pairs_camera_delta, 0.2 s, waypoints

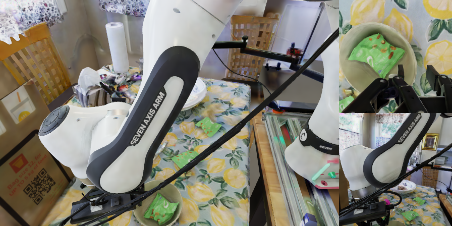R -107 252 595, 28 70 65, -95 28 11, 39. Camera 664, 0 -75 -66

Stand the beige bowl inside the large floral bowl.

position x=+4 y=+18 z=+19 rotation rx=-0.5 ry=-0.7 rz=+0.8 grip=-7
